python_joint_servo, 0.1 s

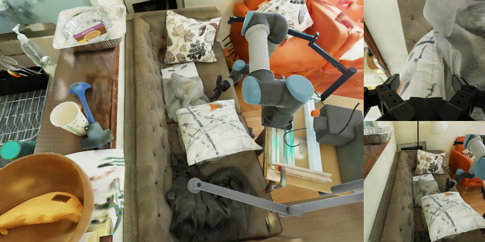R joints -265 -5 85 -82 -50 -89, 318 -278 105, 58 82 -2, -1 -2 -100, 85. Camera 364 574 1199, 10 -48 -87, -98 -21 0
arm.servo_j([-4.626, -0.079, 1.478, -1.428, -0.870, -1.552])
arm.gripper.move(0.085)

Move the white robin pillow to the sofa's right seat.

arm.servo_j([-4.614, -0.037, 1.301, -1.287, -1.135, -1.558])
